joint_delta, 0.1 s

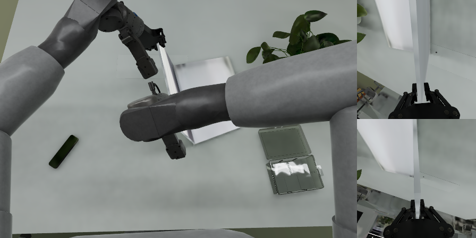R joints 107 0 -126 -94 -23 -2 65, 456 10 225, 56 -14 -81, -20 93 -30, 9. L joints -81 17 86 -46 25 -41 -46, 634 50 230, 29 -41 -87, -19 86 -47, 15. Camera 147 3 858, 36 -2 -93, 0 -100 2

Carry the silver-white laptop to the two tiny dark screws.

R528512514488511489511491 L482504487489478503479485
